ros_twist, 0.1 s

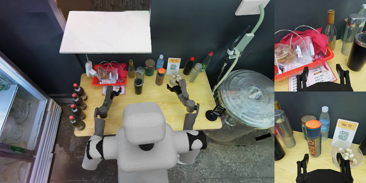R 506 -279 186, 91 27 -32, 29 -96 2, 72. L 519 173 158, 90 -32 -30, -34 -94 -1, 72. Camera -133 44 1348, 45 -3 -89, -8 -100 0

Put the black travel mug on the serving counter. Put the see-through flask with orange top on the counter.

right_twist: {linear: {x: 0.022, y: 0.054, z: -0.070}, angular: {x: 0.11, y: -0.18, z: 0.06}}
right_gripper: {position: 0.072}
left_twist: {linear: {x: -0.041, y: -0.132, z: -0.053}, angular: {x: -0.07, y: -0.26, z: -0.05}}
left_gripper: {position: 0.072}
